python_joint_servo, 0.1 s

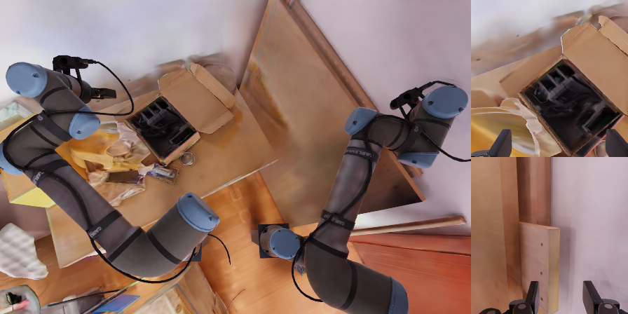R joints -115 -84 -82 -83 70 -51, 381 -643 1289, 19 -44 -88, 34 -81 48, 44. L joints -46 -88 -77 -85 73 41, 539 449 1294, 46 1 -89, 0 -100 0, 87. Camera 70 -1 1995, 30 -3 -95, -4 -100 2
right.servo_j([-2.001, -1.465, -1.430, -1.456, 1.230, -0.887])
right.gripper.move(0.044)
left.servo_j([-0.794, -1.530, -1.348, -1.484, 1.270, 0.710])
left.gripper.move(0.087)

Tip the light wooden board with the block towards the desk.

right.servo_j([-2.008, -1.470, -1.504, -1.377, 1.232, -0.894])
